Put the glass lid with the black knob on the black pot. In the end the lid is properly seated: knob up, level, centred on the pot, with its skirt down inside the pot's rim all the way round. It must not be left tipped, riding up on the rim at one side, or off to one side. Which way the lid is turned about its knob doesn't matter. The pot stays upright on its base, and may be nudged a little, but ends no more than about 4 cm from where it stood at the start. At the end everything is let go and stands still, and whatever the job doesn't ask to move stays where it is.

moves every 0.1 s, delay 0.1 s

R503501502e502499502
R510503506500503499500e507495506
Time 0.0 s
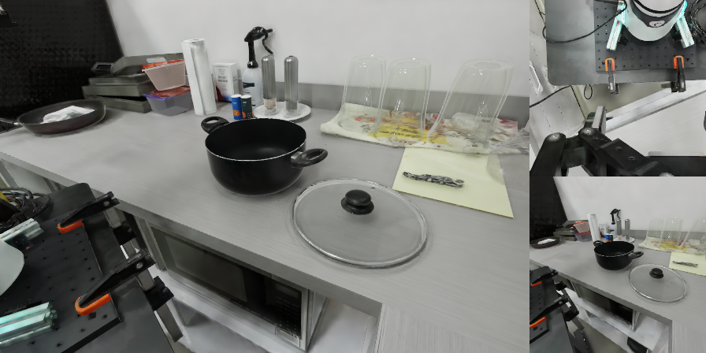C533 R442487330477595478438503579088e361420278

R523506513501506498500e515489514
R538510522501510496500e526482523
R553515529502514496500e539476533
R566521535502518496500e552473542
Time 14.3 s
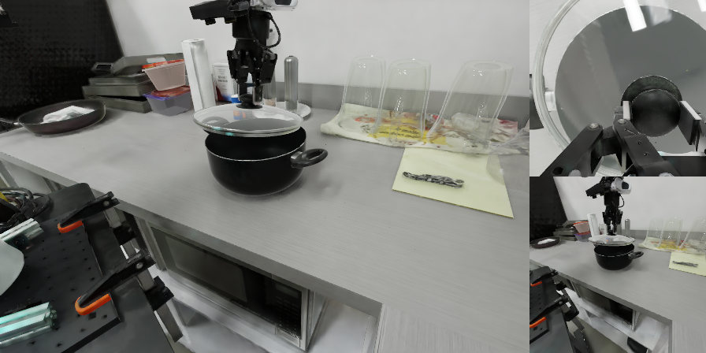C533 R489544394489599489432501573045e425419327

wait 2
R503505502
R506510505
R507515506
R507518507
R507518507
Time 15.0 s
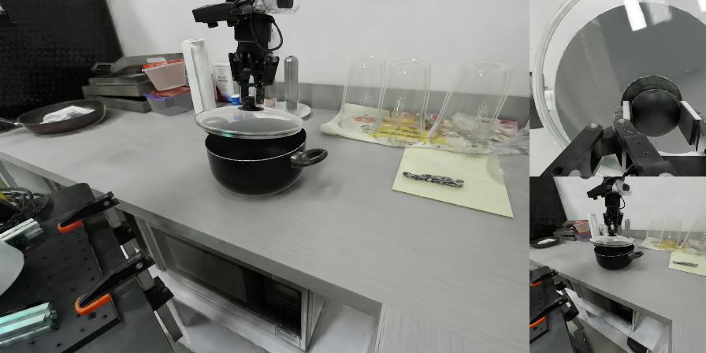C533 R490547394488599488431501573045e426420328

R506515508
R506511508
R507507509
R507504509
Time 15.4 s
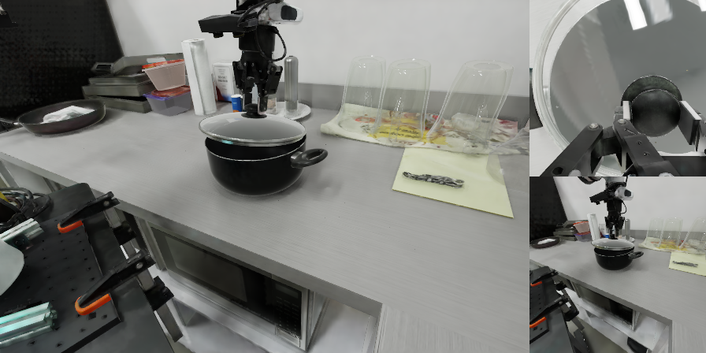C533 R491550395488598488431500572045e429422329

R507503509
R506503507
R504504506
R502506504
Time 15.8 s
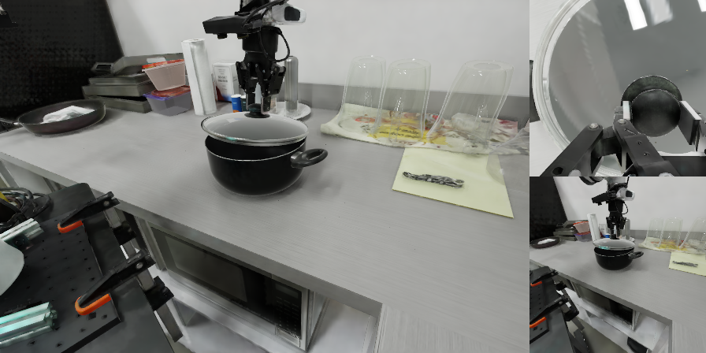C533 R493551397488599488431500572045e430423330

R501508504
R501510503
R502512503
R502512503
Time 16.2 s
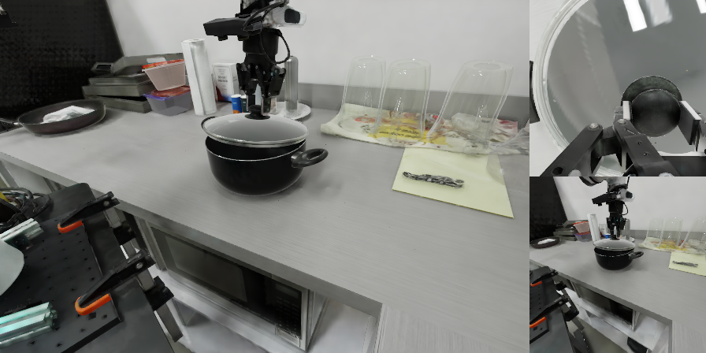C533 R492552397488598488431500572045e431423330

R502514503
R502516503
R502514503
R501513503
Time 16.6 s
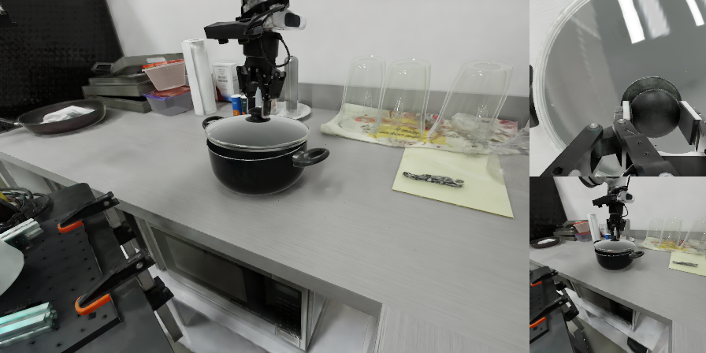C533 R492554396488598487431500572045e432424331

R501512503
R501510503
R501508503
R501507503
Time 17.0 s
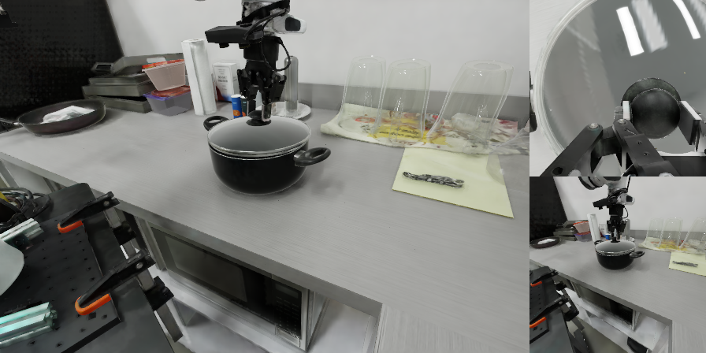C533 R492555396487598487431500572045e432424331

R501506503
R500506502
R499504501
R498503500
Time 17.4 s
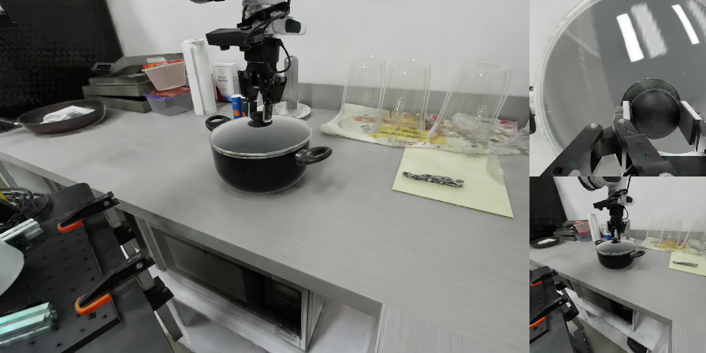C533 R493556397489599489431500573045e433425332

R498503499
R498503499
R498503499
R498502499
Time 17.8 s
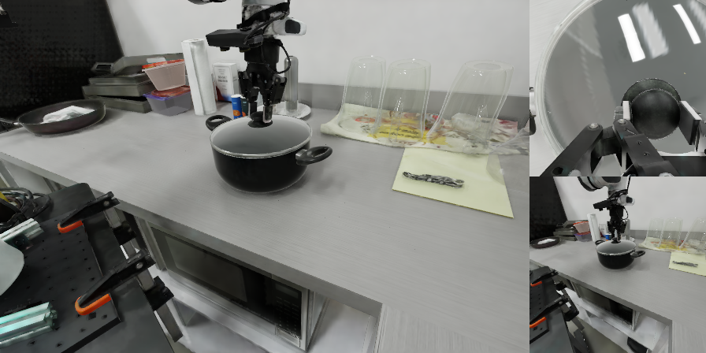C533 R493556397489599489432500573045e433425332

R498502499
R498501499
R498501499
R498501499
R498501499
R498501499
R498501499
R498501499
R498501499500500501523
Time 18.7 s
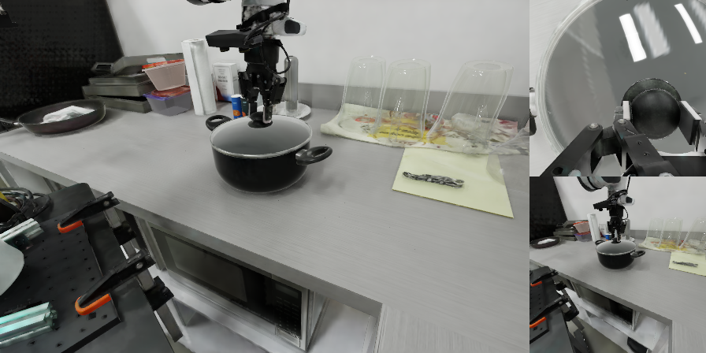C533 R493556397489599489432501573045e433425332

R498501499500500501523
R498501499500500501523
R499500499500499501516
R502498500501499501507
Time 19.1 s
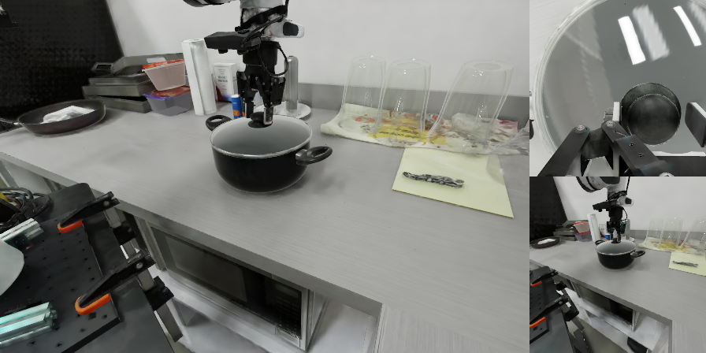C533 R492557397489599488432501573068e433425332

R503497500
R503497500
R503497501
R503497501
R502497501
R501498501
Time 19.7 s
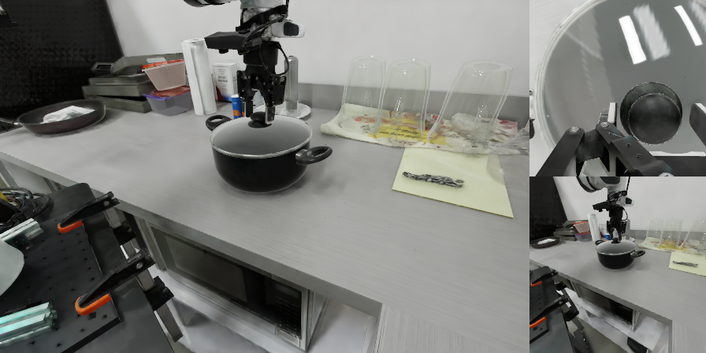C533 R493557397489599489431501573068e433425332

hold
R498491501500500501519
R497482501500501501519
R496461501500501501517
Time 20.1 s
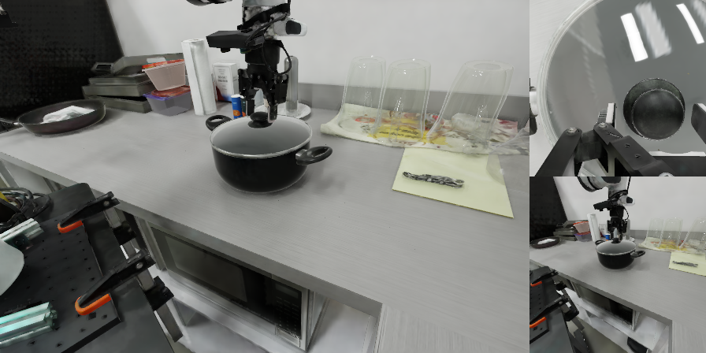C533 R494556397489599489431500572080e432424331

R495443499499500501507
R494430498
R493426497
R492447497
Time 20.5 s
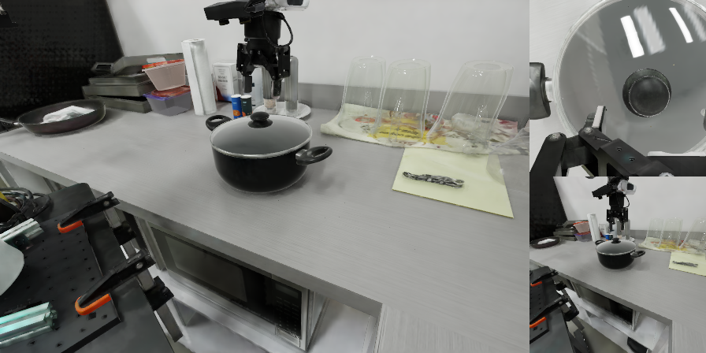C533 R494539398490599489431501572087e427421328

R493470496
R493490496
R494501496
R494503497
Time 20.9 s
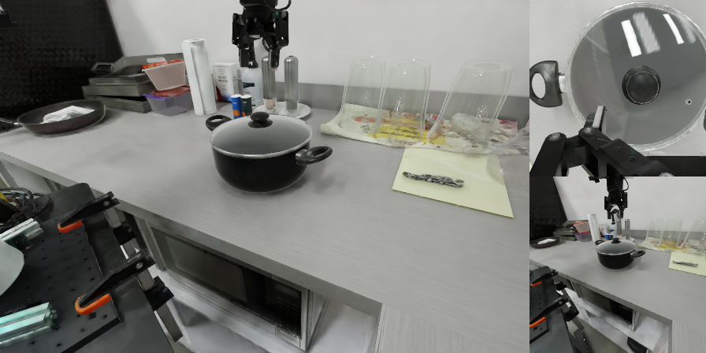C533 R494531398491599489431501572087e423418326

R494503497
R495503498
R497502499
hold
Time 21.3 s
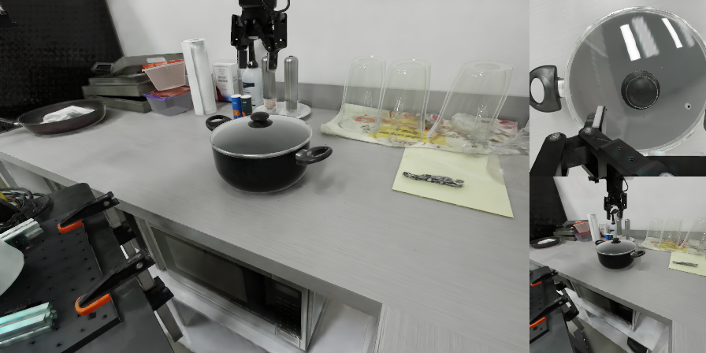C533 R493532397489599489431500572087e423418326

hold
hold
hold
hold
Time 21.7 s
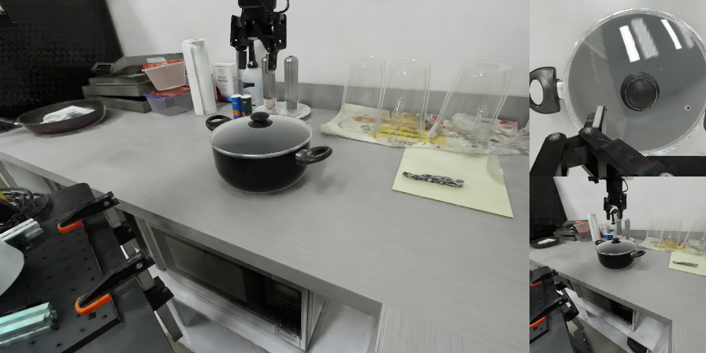C533 R493532397489599489431500572087e423418326

hold
hold
hold
hold
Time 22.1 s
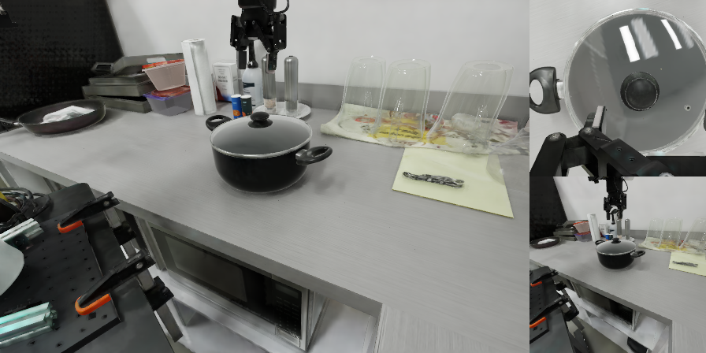C533 R493532397489599489431500572087e423418326

hold
hold
hold
hold
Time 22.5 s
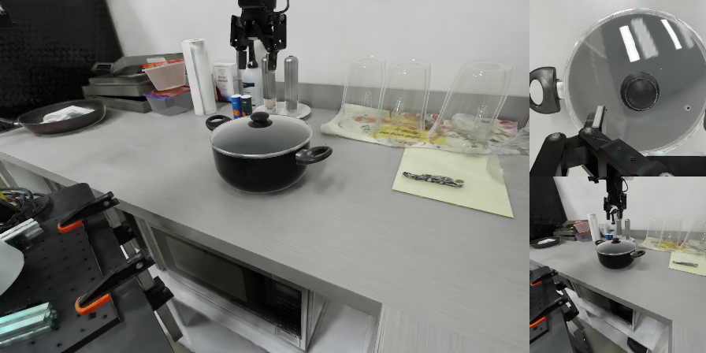C533 R493532397489599489431500572087e423418326

done
